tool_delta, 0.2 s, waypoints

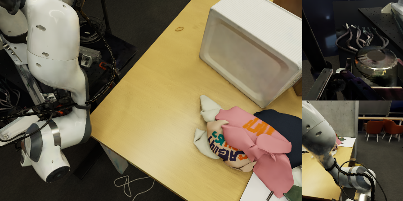R -505 720 356, -69 24 68, 70 0 71, 72. Camera 751, 0 86 50, 100 0 0

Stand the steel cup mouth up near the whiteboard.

R520501491500500500460
